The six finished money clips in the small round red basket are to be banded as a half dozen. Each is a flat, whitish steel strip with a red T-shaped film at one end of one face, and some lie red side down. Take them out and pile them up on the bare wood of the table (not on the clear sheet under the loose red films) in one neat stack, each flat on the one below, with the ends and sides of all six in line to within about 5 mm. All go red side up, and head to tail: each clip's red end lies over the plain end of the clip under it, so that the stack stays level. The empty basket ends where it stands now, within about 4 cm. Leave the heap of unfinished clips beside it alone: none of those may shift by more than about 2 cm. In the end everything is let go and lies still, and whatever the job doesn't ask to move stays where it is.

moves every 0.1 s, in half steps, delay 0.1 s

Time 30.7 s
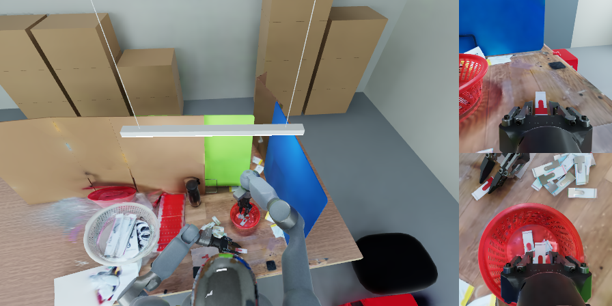C547 R522819423493599486430505571031e562706359 L521824372588547491489501401032e411771303

R498514495
R498512495
R497508496e505516498
R498504499e505514498
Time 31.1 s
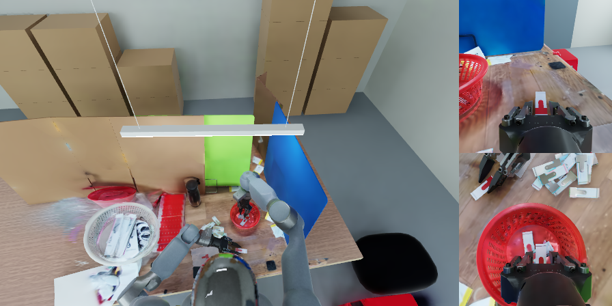C547 R522821423493599486430505571031e562707359 L521824372588547491489501401032e411771303

R497504496
R501504498
R499504497499500502469
R499502497499498502469
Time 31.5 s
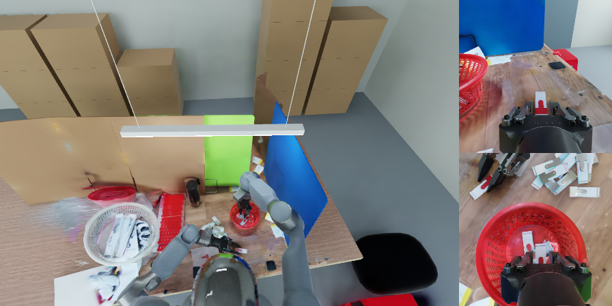C547 R522822423493599486430505571021e562708359 L521824372588547491489501401032e411771303

R499502497499500502480
R499502497500500500480
R498502499500500500480
R500500500
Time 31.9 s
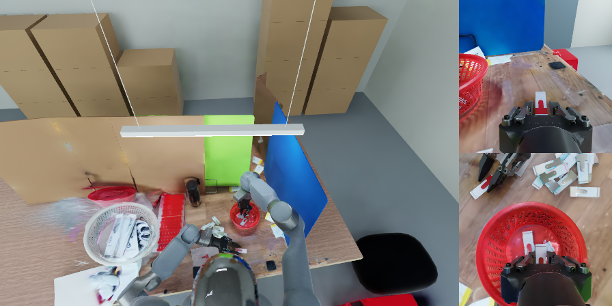C547 R522822423492599486430505571021e562709359 L521824372588547491489501401032e411771303

hold
hold
hold
R501474498497508496490 L479482501
R500448496496518494490 L457464502
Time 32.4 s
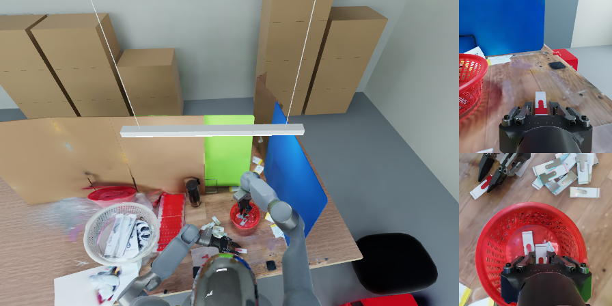C547 R522821422493599485430506571021e563708359 L520823372588547490489501401032e410770302

R493430497496526489490 L437448508
R493430492495528487490 L429442506
R484440488495526487490 L429450506
R483448485496524485490 L436460505
